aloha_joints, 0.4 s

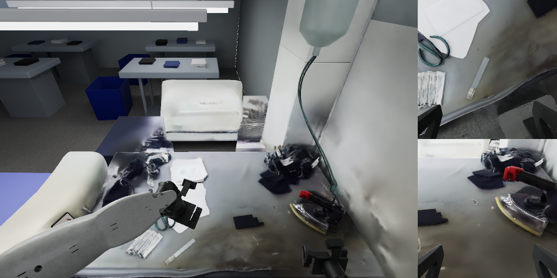R joints 18 -8 -8 100 -7 -10 7, 531 -328 170, 95 0 -32, 0 -100 1, 89. L joints 45 48 -65 -104 104 54 -49, 578 145 271, 34 -14 -93, -40 -92 -1, 89. Torso joints -81. Base. Head 0 36. Camera 154 59 912, 81 0 -59, 0 -100 0
[0.781, 0.845, -1.141, -1.814, 1.809, 0.941, -0.853, 0.99, 0.323, -0.131, -0.139, 1.738, -0.120, -0.183, 0.116, 0.99, -0.081, 0.000, 0.000, 0.000, 0.000, 0.620]

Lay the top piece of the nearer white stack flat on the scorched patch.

[0.781, 0.845, -1.141, -1.814, 1.809, 0.941, -0.853, 0.99, 0.323, -0.131, -0.139, 1.738, -0.120, -0.183, 0.116, 0.99, -0.081, 0.018, 0.009, 0.000, 0.000, 0.620]
